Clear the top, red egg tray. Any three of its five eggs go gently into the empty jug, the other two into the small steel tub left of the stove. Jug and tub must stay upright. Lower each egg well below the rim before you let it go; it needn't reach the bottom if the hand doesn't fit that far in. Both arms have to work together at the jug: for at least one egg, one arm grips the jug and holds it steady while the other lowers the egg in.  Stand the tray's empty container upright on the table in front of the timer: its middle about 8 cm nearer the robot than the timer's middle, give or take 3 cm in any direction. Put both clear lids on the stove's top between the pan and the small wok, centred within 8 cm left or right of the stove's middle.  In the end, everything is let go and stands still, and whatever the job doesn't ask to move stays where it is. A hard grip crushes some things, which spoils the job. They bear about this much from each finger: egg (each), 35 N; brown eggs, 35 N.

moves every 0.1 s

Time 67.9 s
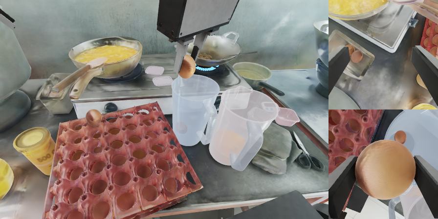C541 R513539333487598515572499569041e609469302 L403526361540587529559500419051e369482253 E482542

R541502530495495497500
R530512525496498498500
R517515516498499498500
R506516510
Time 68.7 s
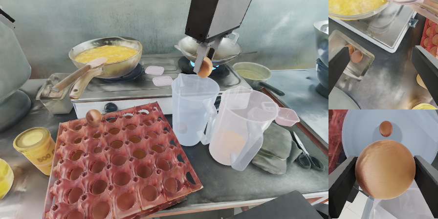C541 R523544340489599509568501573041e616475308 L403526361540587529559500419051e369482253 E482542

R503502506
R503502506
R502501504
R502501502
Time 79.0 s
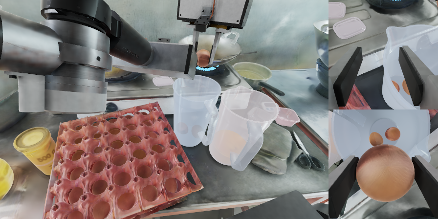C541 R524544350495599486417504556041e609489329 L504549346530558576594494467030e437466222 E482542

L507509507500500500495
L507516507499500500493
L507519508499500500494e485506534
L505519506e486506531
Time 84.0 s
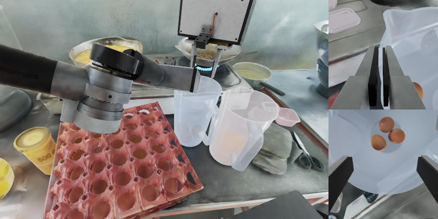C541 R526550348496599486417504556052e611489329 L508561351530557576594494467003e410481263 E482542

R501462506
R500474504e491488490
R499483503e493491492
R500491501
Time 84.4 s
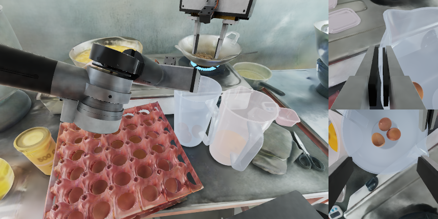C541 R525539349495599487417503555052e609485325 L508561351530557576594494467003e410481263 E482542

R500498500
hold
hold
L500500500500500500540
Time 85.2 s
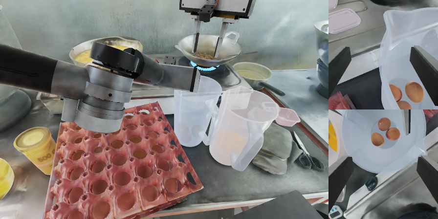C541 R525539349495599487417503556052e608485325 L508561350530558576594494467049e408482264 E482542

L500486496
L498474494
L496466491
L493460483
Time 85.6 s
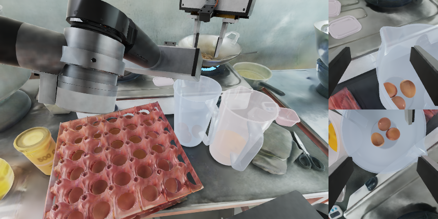C541 R525539349495599487417503556052e608485325 L507552348531558575594494467049e405480261 E482542

L490457476
L490462477
L491469479
L494478485
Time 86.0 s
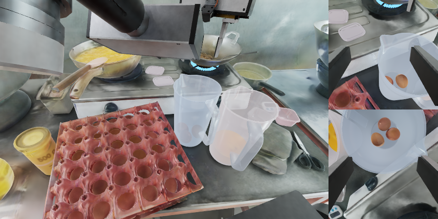C542 R525539349495599487417503556052e608485325 L503536338530558576594493467049e399473252 E482542

L496485491
L498493496
L499498499
hold
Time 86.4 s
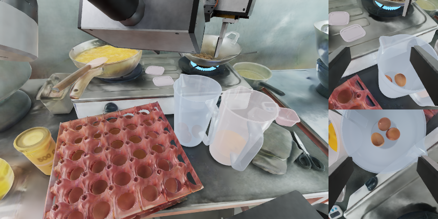C542 R525539349495599487417503556052e608485325 L503532336531558576594493467049e397472249 E482542

hold
hold
hold
hold
hold
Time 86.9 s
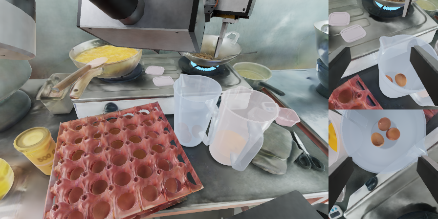C542 R525539349495599487417503556052e608485325 L503532336530558576594494467049e397472249 E482542

hold
hold
hold
hold
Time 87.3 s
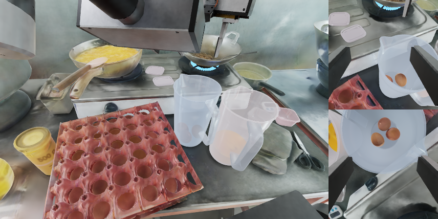C542 R525539349495599487417503556052e608485325 L502532336530558576594494467049e397472249 E482542

hold
hold
hold
hold
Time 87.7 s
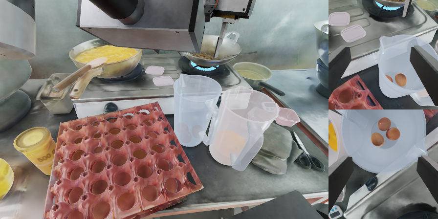C542 R525539349495599487417503556052e608485325 L502532336530558576594494467049e397472249 E482542

done
